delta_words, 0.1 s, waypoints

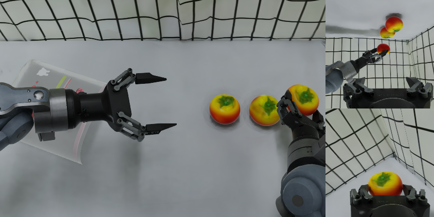R 306 844 421, 20 51 84, 84 35 -42, 74. L 13 712 354, 95 23 19, -19 -3 98, 93. Camera 941, 0 90 43, 100 0 0

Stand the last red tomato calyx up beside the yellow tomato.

R right 30 down 20 away 10 tipnear 4 cw 4 tipright 5 close 21 L right 0 tipaway 0 open 1
